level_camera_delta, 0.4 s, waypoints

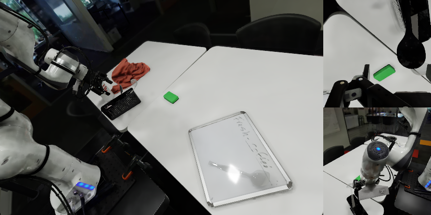R -526 449 795, 35 93 13, 5 -16 99, 88. Camera 684, -28 64 72, 92 40 0

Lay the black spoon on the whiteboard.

R446525545503496492500
